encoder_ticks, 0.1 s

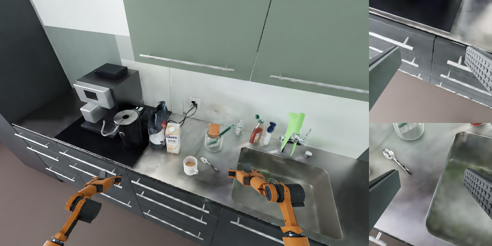R joints 105 -92 -91 -92 -3 61 1, 550 -260 354, 72 0 -70, 0 -100 0, 72. L joints -81 -90 104 -101 16 46 -21, 558 381 283, 74 -1 -68, 1 -100 2, 73. Torso joints 240. Base. Camera 55 0 1098, 75 1 -66, 1 -100 0
3248,1002,1012,1006,2018,2747,2063,72,1130,1025,3235,902,2232,2571,1810,73,240,0,0,2048

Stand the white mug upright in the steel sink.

3248,1002,1013,1006,2018,2747,2062,72,1130,1025,3235,902,2232,2571,1810,73,240,10,0,2053
